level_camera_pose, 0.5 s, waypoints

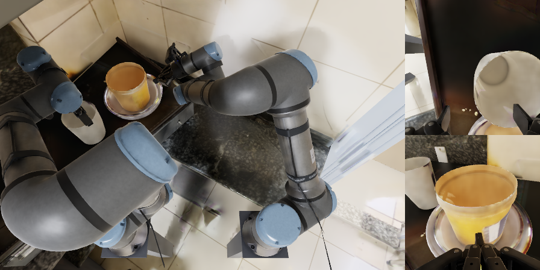R -216 802 732, -84 54 1, 6 8 100, 0. L -456 741 498, -3 100 7, -66 -7 75, 88. Camera 1134, -1 87 49, 100 1 0
R446700433416554501506508600000 L386685374497600507434493575088

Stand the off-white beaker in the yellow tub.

L386686371492599508430488570087
